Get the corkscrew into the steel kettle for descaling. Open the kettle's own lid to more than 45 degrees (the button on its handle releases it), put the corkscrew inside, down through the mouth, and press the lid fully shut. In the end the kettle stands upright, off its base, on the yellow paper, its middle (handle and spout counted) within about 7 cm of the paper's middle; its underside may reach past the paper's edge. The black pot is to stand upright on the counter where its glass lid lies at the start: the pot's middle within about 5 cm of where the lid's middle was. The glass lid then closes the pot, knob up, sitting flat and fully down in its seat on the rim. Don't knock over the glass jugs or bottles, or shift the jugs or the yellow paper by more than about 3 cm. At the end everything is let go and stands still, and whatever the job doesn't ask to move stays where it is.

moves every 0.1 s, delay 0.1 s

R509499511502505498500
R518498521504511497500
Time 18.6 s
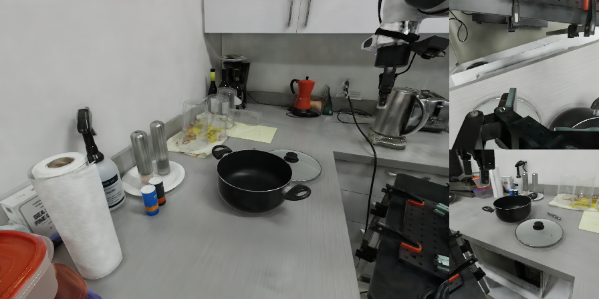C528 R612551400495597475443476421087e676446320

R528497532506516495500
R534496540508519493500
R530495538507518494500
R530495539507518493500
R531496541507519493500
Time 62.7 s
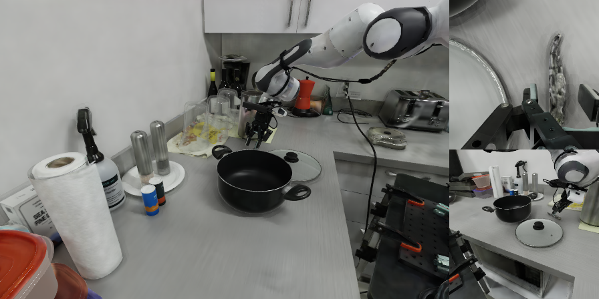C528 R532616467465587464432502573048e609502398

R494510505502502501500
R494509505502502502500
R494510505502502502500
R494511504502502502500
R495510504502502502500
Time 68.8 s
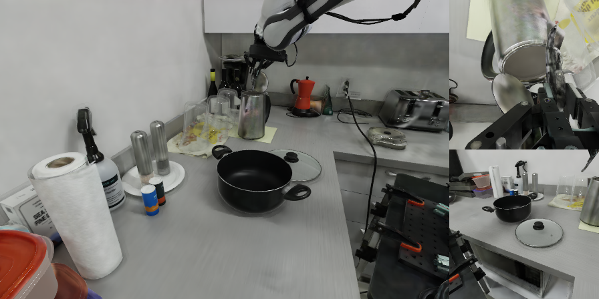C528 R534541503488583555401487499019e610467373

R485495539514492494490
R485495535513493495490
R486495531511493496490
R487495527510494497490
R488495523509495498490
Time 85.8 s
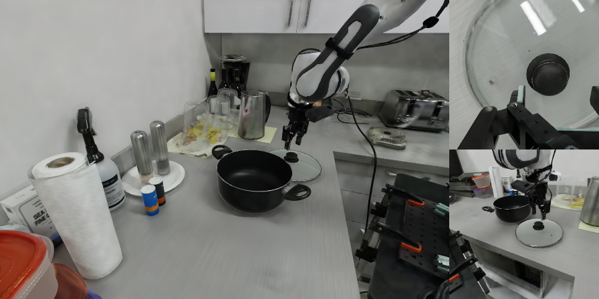C528 R569603442500600500423500437070e621459373

R500485501
R500485501
R500485501
R500487500
R500490499
R500495499
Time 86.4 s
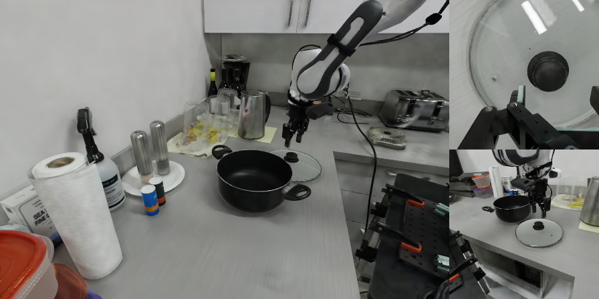C528 R569600442500600501422500437070e622458372

hold
R501503500
R500503501
R500503501
R499502502
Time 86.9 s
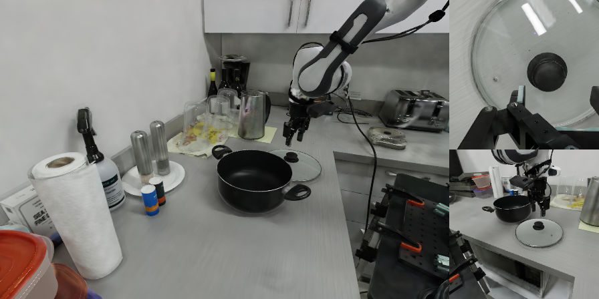C528 R569599441500600501422501437070e623457371

R498502502
R498502502
R498502502
R498502502
R498502502
R501513500
R503522498
R503522499
R502524500
R501523501
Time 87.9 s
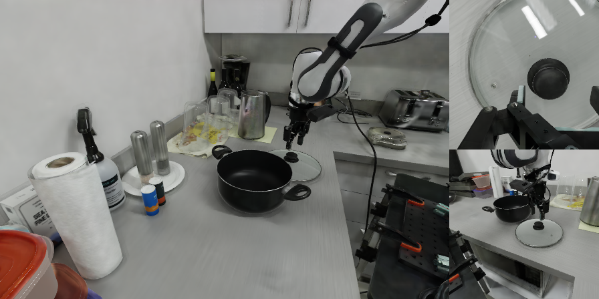C528 R570602441501600500422501437070e622458372

R500521502
R499519502
R499514503
R498511503
R498510504
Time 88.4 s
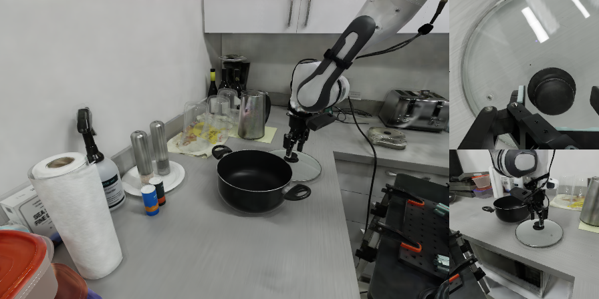C528 R571610440501600500422501437070e619462375

R497510504
R497511504
R497511505
R497509505
R497506505
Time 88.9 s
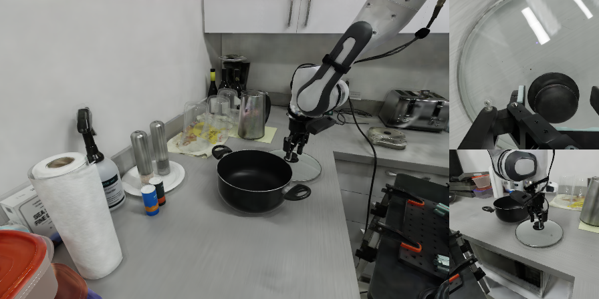C528 R571613440502600500422501437070e618463376

R496503505
R496501505
R497501505
R497501504
R499502502
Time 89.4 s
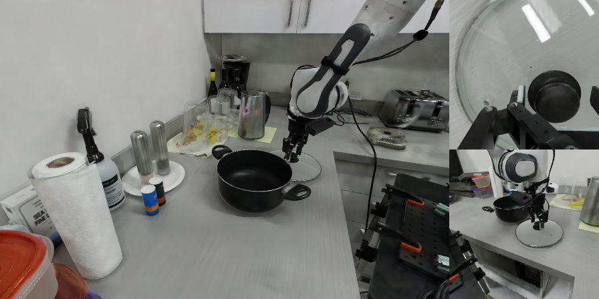C528 R570614441501600501422501437070e617464377

hold
hold
hold
hold
R499499499
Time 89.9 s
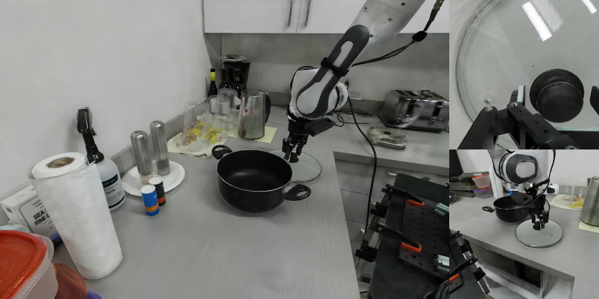C528 R571615441501600501422501438070e617465378

R499499499
R499499499
hold
hold
hold
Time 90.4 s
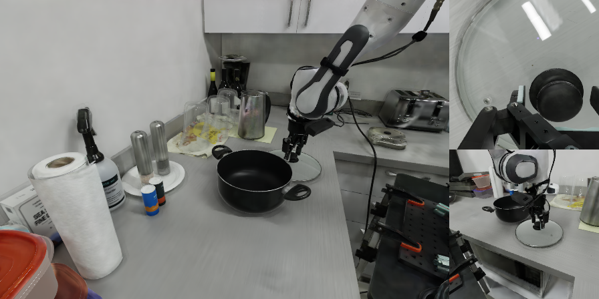C528 R570614441500600501422501437070e617465378

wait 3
R500499499499500500460
R500499499499500500460
R500499499499500500460
R501499499499500500460
R501500499499500500460
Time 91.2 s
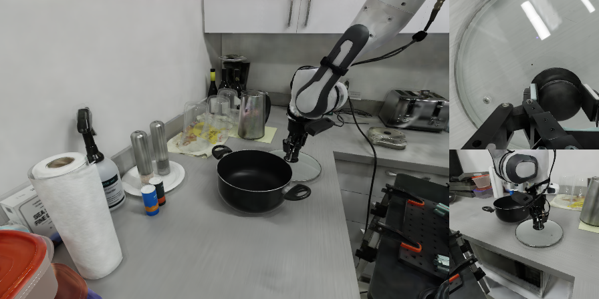C528 R570614441500600501422500437047e617464378

R501498497499500499460
R501498497499499499460
R501498497499499499460
R501498497
R501498497
R501498497
R501498497
R501484497
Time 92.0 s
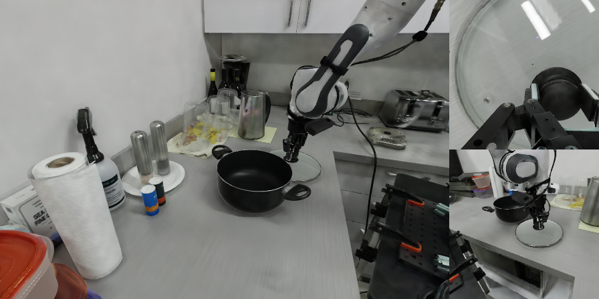C528 R570614441499600500422500437045e618464378

R501471498
R507466512
R512464527
R515467537
R520476545
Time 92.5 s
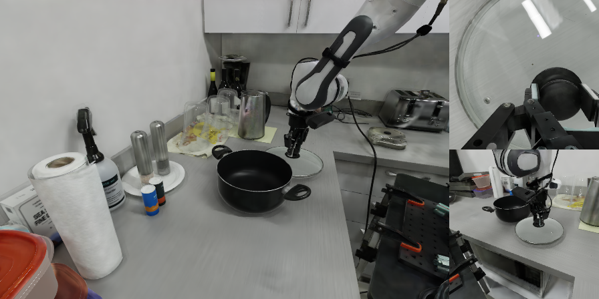C528 R571608443501600498423499436045e620462377

R521484549
R521490550
R514495541
R512498542
R512500545
